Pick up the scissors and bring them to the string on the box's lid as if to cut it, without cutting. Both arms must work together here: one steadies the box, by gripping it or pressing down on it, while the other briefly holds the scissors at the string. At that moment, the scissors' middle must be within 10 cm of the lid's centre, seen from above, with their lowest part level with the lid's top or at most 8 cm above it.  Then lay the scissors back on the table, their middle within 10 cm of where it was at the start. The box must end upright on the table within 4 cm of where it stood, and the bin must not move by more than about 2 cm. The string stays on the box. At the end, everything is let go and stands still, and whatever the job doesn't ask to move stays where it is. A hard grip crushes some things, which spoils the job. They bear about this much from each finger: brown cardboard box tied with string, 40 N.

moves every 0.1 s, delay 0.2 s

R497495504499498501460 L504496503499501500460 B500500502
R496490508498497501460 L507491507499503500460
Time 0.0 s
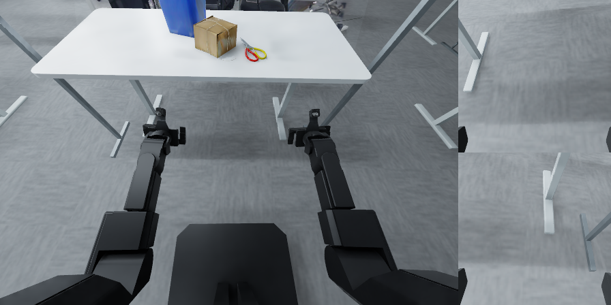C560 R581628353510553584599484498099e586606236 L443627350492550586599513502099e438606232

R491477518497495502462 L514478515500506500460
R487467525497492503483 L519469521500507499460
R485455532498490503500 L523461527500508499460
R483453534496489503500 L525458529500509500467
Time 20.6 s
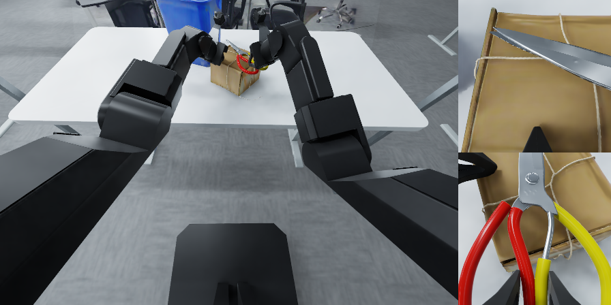C560 R522583389464571560586500551020e571580294 L494591407543564563582501443000e445563304

R540497504501504500490 L499502499
R533497503501503500490 L501498500
R533499502500503500490 L501494500
R534502502 L502491500
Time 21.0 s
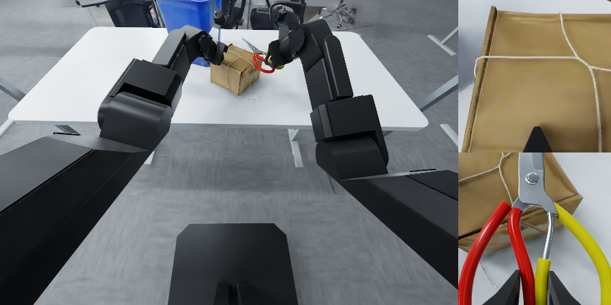C560 R537583391467571562588500548020e579579293 L493591407542566562582501443000e445563304

R534503503500503500490 L503489501
R531516504500504500490 L502483500
R524525503 L501477499
R519532500 L502474500503501497500
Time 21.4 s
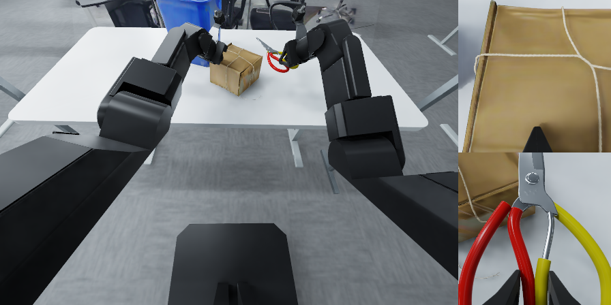C560 R549583392468569565589499545020e585579291 L492590406540569560582501443000e445563304

R516542498496501499490 L497473495504500497500
R510546499497501499490 L493474488502500498500
R505545498497501499490 L494475487503501497500
R504545496497500499490 L494474489504501497500
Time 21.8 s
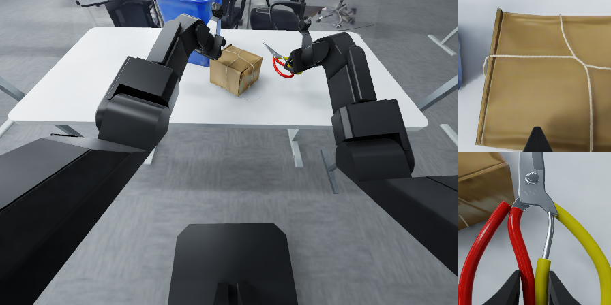C560 R555592394468568566590500544020e588579289 L490585403540570559582501443000e443565303

R503542496497500498490 L495474489504500497500
R504538496497500498490 L495477489504500498500
R503533496497500499490 L497481491504501498500e491506494
R503526496497500498490 L499483495503501497500
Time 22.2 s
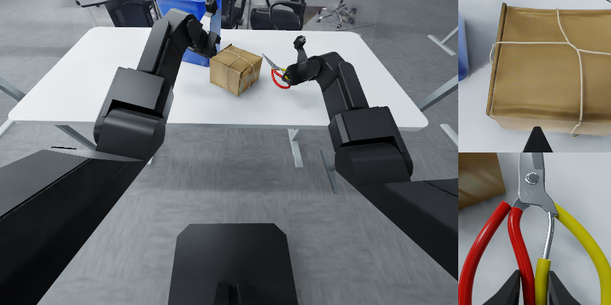C560 R556605395468569565590500544020e588580288 L487580397541569560583500443000e439570299

R502523496 L498485496
R501520496 L502487495
R501520496 L502487495503500498500
R501520496 L500488496
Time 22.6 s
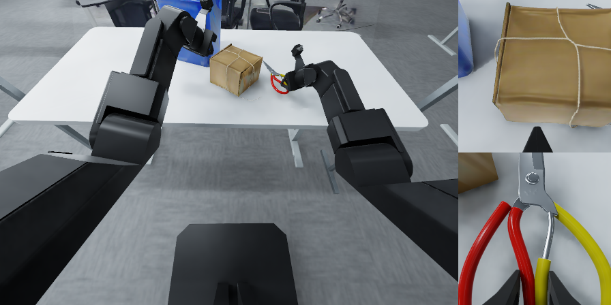C560 R557609395468569565590500544020e588581288 L485578396541568560582501443000e438571298

R501519496 L499488496
R500519496 L499487497
R500518496 L499487497
R500515495 L501488498
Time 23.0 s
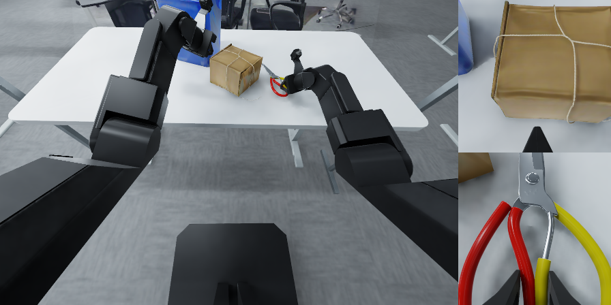C560 R557613395469569565590500543020e588580288 L484577394541568561583501444000e437573297

R499512495 L502489499
R499510496 L502490500
R499510496 L502490500
R499510496 L502491500
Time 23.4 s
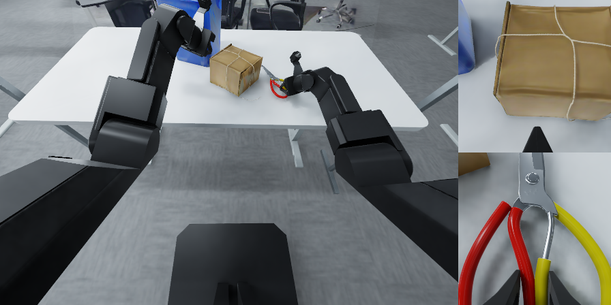C560 R557614395469570565590500543020e588581288 L484577394541568561583501444000e437573296

R499509496 L502491500
R498508496 L502493500
R499506497 L501496500
R499503499 L501497500
L501498500
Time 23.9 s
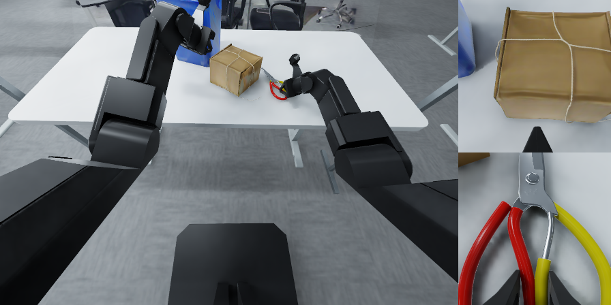C560 R557616394469571564590500544020e588581287 L484575394542566562583501444000e437573296

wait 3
R499501500500500500529
R499501500500500501529
R499501500500500501525
R500501500500500500506
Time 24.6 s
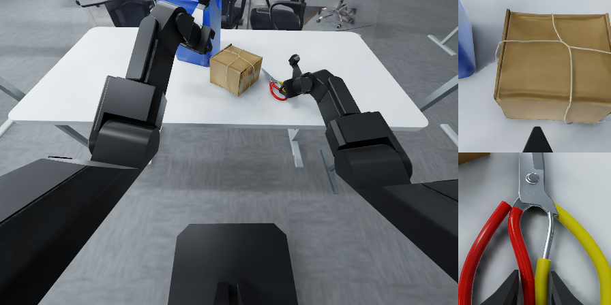C560 R557616394469571564590499544042e588581287 L484575394542566562583501444000e437573296

hold
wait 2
R500494500
R500489500
R499477500
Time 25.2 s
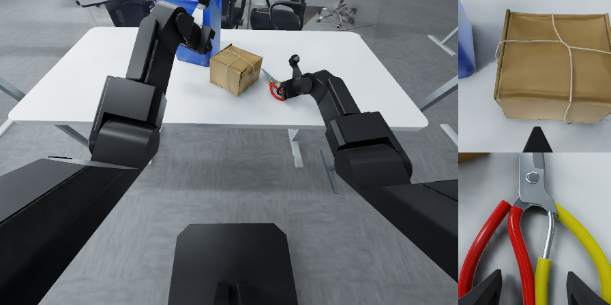C560 R557616394469571563590500544047e588581287 L484575394542566562583501444000e437573296

R498466501
R503458495504500502500
R509455488505500502500
R515461483507501502500
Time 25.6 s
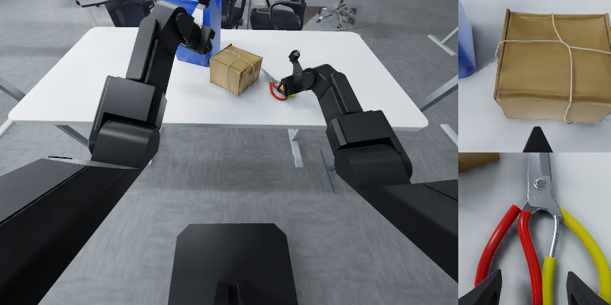C560 R556609392468572561589501545047e589582286 L484575393542566562583501444000e437573296

R516469480506501502500
R511478483504500501500
R508480489504500500500
R505485495503500501500
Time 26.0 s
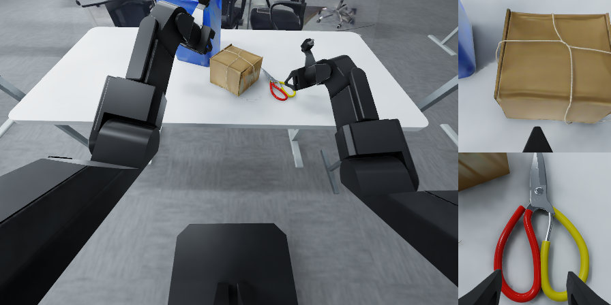C560 R560598385467569565589500545047e592585281 L484575394542566562583501444000e437573296

R504491497
R504496498
R504496499
R504495499
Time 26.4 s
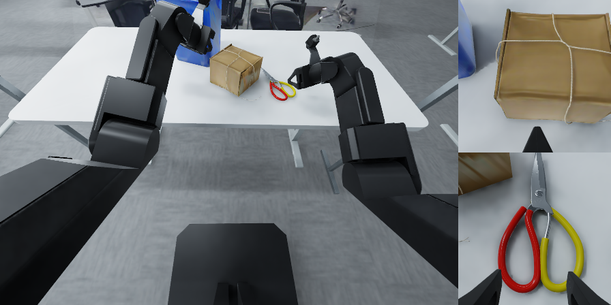C560 R561596384467568566589500545047e593586279 L484575394542566562583501444000e437573296

R504495499
R503496499
R502498500
R500500500
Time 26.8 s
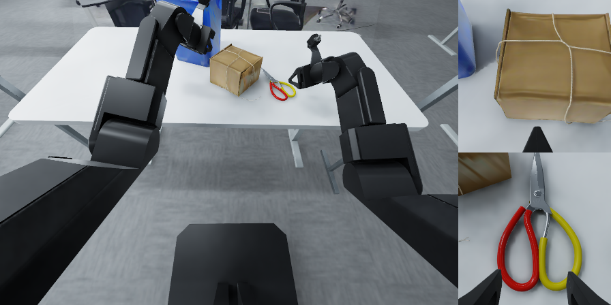C560 R561595384467567566589500545047e594586279 L484575394542566562583501444000e437573296

hold
hold
hold
hold
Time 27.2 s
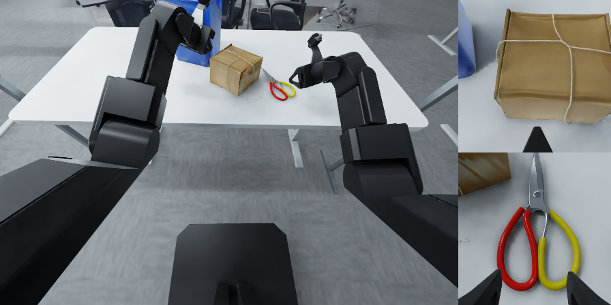C560 R561595384467567566589500545047e594586279 L484575394542566562583501444000e437573296

hold
hold
hold
hold
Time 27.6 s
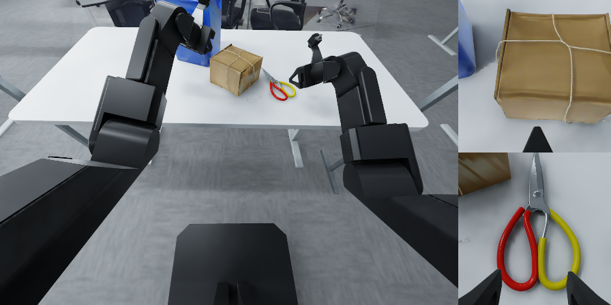C560 R561595384467567566589500545047e594586279 L484575394542566562583501444000e437573296

hold
hold
hold
hold
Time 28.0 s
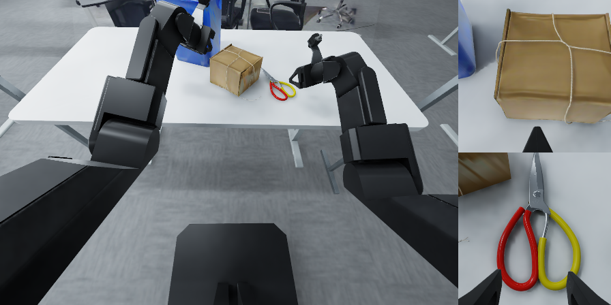C560 R561595384467567566589500545047e594586279 L484575394542566562583501444000e437573296

done
